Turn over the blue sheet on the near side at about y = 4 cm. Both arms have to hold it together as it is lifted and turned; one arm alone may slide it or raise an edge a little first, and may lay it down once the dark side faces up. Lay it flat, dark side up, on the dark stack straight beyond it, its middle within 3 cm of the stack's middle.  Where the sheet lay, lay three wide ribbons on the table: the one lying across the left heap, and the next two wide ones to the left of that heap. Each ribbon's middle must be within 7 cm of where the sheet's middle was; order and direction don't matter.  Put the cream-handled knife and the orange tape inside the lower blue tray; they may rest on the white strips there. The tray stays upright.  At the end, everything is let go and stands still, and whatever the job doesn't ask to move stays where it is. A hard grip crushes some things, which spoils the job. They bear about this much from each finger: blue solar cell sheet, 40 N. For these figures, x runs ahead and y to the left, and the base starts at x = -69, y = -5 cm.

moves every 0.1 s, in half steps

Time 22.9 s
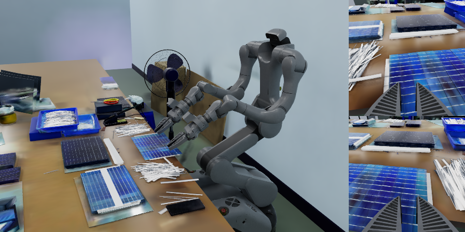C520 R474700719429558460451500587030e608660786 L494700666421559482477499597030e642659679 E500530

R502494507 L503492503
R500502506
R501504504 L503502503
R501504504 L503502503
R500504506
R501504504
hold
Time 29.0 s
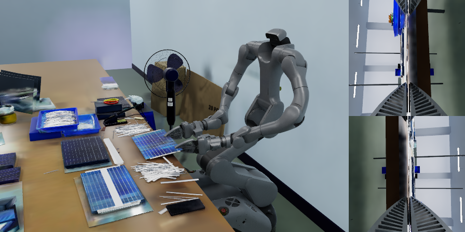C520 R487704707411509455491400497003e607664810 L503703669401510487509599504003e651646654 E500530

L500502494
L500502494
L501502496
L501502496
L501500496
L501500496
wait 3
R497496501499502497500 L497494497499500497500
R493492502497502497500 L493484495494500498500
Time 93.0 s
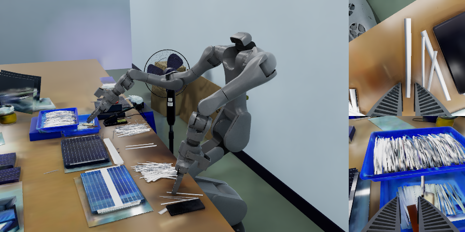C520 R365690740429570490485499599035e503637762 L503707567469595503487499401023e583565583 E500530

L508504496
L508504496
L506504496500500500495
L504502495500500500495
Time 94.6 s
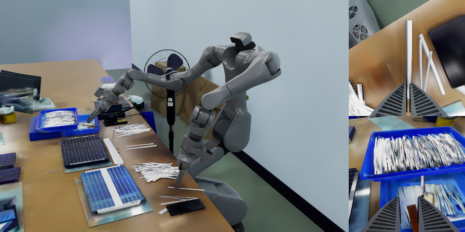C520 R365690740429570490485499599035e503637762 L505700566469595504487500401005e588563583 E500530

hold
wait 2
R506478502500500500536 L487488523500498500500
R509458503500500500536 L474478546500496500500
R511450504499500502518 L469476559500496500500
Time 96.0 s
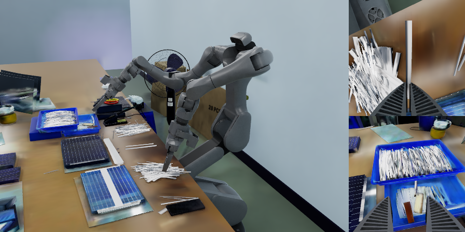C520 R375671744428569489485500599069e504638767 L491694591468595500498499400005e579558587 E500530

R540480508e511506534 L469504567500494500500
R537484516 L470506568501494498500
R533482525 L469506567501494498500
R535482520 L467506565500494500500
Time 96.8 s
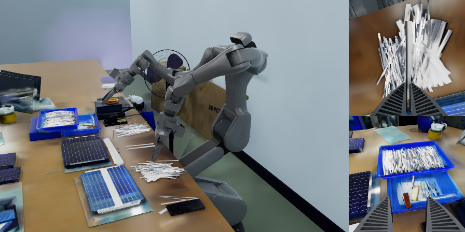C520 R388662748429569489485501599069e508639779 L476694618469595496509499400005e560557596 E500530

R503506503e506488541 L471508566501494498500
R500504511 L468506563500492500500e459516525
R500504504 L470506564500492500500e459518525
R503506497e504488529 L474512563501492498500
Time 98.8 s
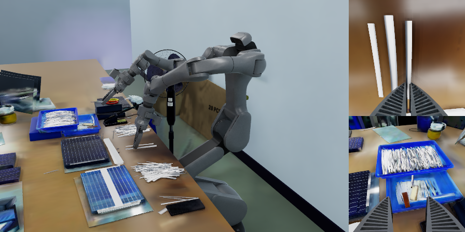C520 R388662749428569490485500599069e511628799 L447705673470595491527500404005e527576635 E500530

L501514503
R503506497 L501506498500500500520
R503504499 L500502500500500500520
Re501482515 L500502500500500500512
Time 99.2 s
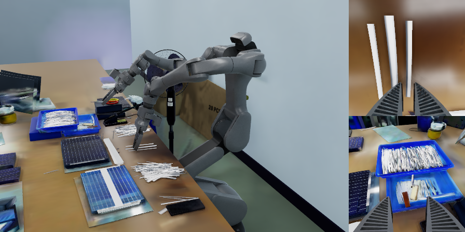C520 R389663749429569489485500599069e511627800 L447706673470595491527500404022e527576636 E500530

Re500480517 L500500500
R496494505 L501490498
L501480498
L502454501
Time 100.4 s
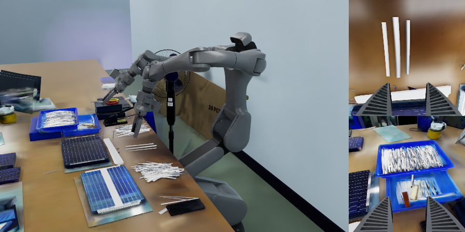C520 R389663749429569489485500599069e511623803 L447683672470595491528500404070e530563633 E500530

L503476503
Re497486507 L504480501e505476510
Re497486507 L504484501e504476512
R494492504 L500480506
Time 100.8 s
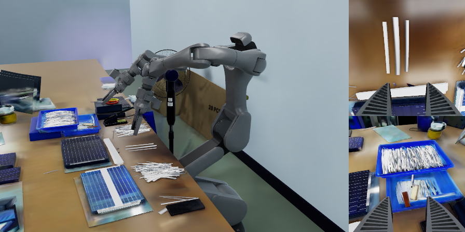C520 R389663749429569489485500599069e511622804 L447680672470595491528499404070e531560634 E500530

L502484507
L505486504
L505490504
L505494504
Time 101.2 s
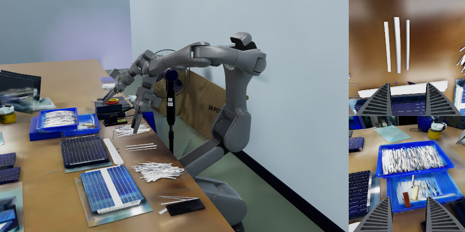C520 R389662748429569489485500599069e511622804 L447678672470595491528499404070e532558634 E500530

L505498504e502490507
L505498504e502490507
L502496505
L502498505
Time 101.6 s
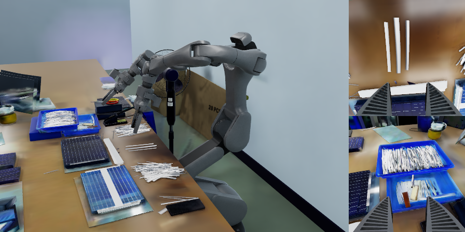C520 R389662749429569489485500599069e511622804 L447677672470595491528499404070e532557635 E500530

L503500503
hold
hold
hold
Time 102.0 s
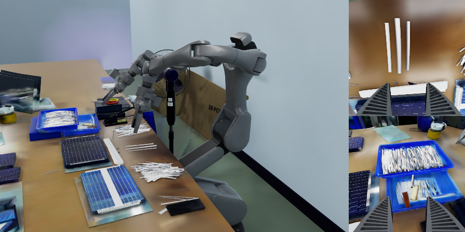C520 R388663749429569489485500599069e511622804 L447677673470595491528500404070e532557635 E500530

hold
hold
hold
hold
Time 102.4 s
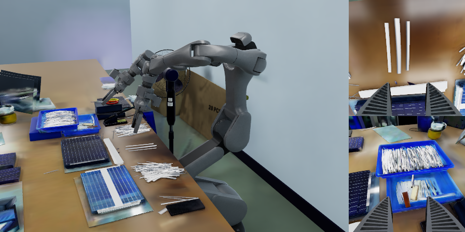C520 R389663749429569489485500599069e511622804 L447677672470595491528500404070e532557635 E500530

hold
hold
hold
hold
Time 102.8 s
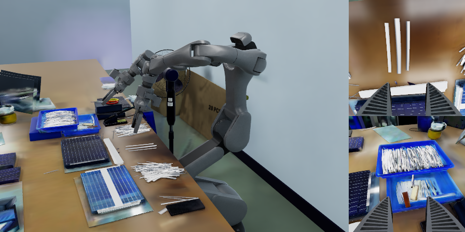C520 R389663749429569489485500599069e511622804 L447677673470595491528500404070e532557635 E500530

hold
hold
hold
hold
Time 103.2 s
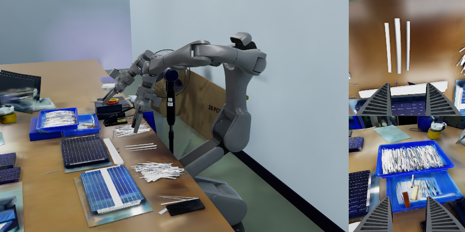C520 R389663749429569489485500599069e511622804 L447677673470595491528500404070e532557635 E500530

done
